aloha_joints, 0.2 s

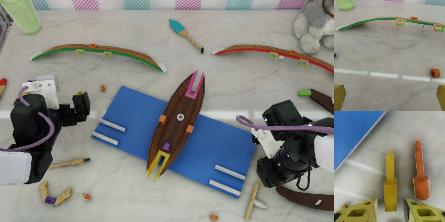R joints 20 85 38 -42 0 -3, 200 -236 14, 2 0 -100, 39 -92 1, 26. L joints -5 91 22 43 -8 -7, 384 295 76, 89 6 -45, 9 -100 4, 93. Camera 12 2 714, 46 3 -89, 1 -100 -2
[-0.090, 1.592, 0.380, 0.750, -0.133, -0.114, 1.00, 0.344, 1.477, 0.664, -0.738, 0.003, -0.054, 0.28]

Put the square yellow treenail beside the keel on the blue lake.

[-0.090, 1.592, 0.380, 0.750, -0.133, -0.114, 1.00, 0.344, 1.477, 0.664, -0.738, 0.003, -0.054, 0.00]
